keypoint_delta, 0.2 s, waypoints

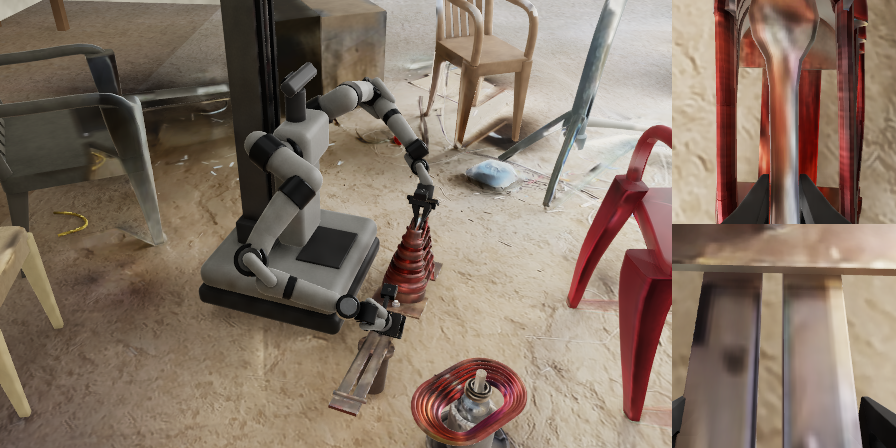R 150 1243 1280, 22 77 60, 94 -1 -34, 72. L 270 1097 1596, -19 79 -58, -95 -1 31, 13. Base. Camera 1372, 0 56 83, 100 0 0

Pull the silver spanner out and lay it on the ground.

R500500500538499486462500514 L494490483525525532500525540 B500500500
